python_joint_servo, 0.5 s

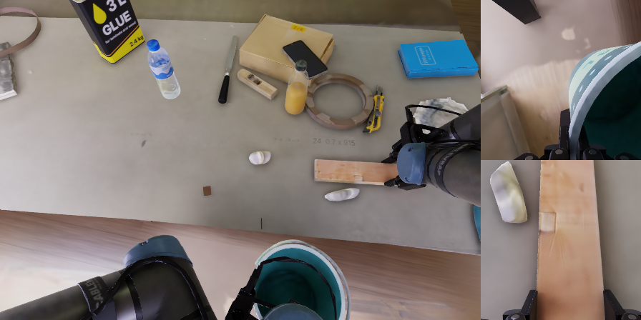R joints -88 -108 -123 -37 112 -88, 482 -311 21, 2 40 -92, 100 -1 2, 60. L joints -144 -74 -139 -57 89 -124, 71 -35 99, 0 0 -100, 94 -35 0, 9. Camera 86 7 759, 48 10 -87, 10 -99 -5
right.servo_j([-1.532, -1.883, -2.154, -0.654, 1.957, -1.531])
right.gripper.move(0.060)
left.servo_j([-2.513, -1.292, -2.420, -1.003, 1.546, -2.160])
left.gripper.move(0.009)

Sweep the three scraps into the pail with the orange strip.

right.servo_j([-1.533, -1.883, -2.155, -0.653, 1.959, -1.532])
right.gripper.move(0.020)
left.servo_j([-2.579, -1.837, -2.501, -0.372, 1.544, -2.227])
left.gripper.move(0.000)
